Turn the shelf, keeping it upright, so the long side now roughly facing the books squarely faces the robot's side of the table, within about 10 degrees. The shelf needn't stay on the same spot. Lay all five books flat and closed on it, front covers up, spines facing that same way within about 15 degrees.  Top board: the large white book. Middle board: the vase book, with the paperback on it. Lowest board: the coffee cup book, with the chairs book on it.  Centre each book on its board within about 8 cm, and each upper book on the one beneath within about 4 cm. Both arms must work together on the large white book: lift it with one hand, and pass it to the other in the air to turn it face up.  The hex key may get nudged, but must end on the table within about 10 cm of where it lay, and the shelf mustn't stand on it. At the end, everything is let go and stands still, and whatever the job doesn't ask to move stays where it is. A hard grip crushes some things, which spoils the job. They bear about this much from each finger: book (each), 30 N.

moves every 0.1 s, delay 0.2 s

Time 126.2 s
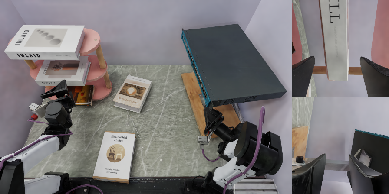C555 R568676352431503573481403486039 L406655370457504590502400506076

L489500504501501500486
L487500505501501500486
L487500505501502500486
L488502506500502500486
L488502508500502500486
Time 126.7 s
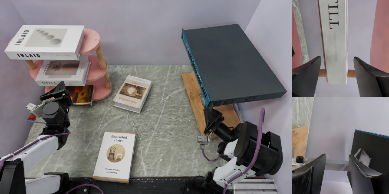C555 R568676352431503573481403486039 L403655370456504590501400505051

L489501510501502500486
L491499516501501500486
L494495521502501500486
L496491528503501500486
L497485532505501500486
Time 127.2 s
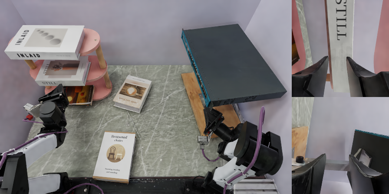C555 R568676352431503573481403486039 L399660372456508589501400509028

L497483533505501501490
L498485531505501500495
L498486526504501500500
L499487521504501500500
L498487515504501500500
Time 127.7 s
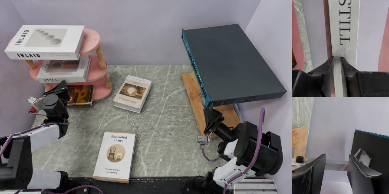C555 R568676352431503573481403486039 L399660381456508589501400509013

L498487511504501500500
L499488505504501500500
L500487500504501500500
L502486488505504501500
L505483476507506501500
L508492465508512502500
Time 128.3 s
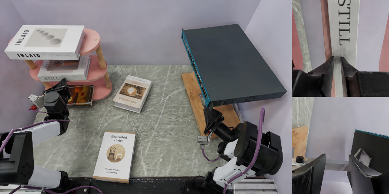C555 R568676352431503573481403486039 L399659383456507590501400508013

L510500463508517504500
L507503476506514504500
L509514486502515503513
L510517492501516503513
L509527491499517503510
